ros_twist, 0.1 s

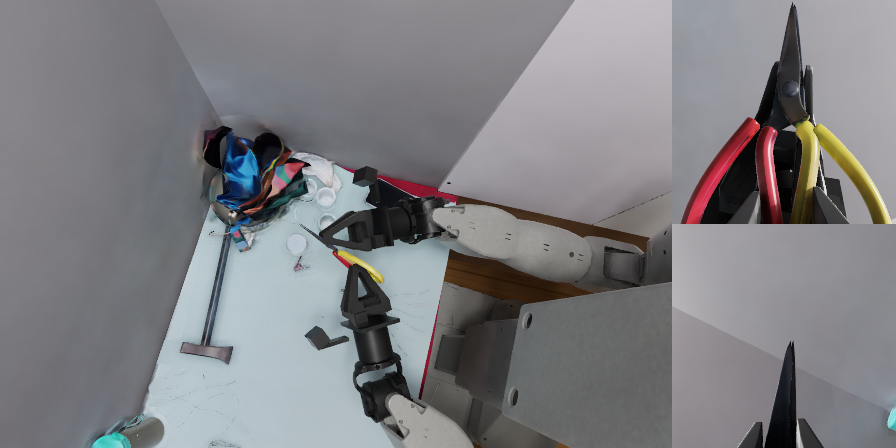R 486 -88 348, 76 52 38, 46 -3 -89, 15. L 425 -53 323, 50 -84 20, -32 4 95, 23. Camera 428 52 966, 8 -25 -96, -95 -30 0

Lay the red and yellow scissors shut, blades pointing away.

right_twist: {linear: {x: 0.001, y: 0.004, z: 0.002}, angular: {x: 0.00, y: 0.00, z: 0.00}}
right_gripper: {position: 0.000}
left_twist: {linear: {x: -0.003, y: 0.008, z: 0.000}, angular: {x: 0.00, y: 0.00, z: 0.00}}
left_gripper: {position: 0.000}
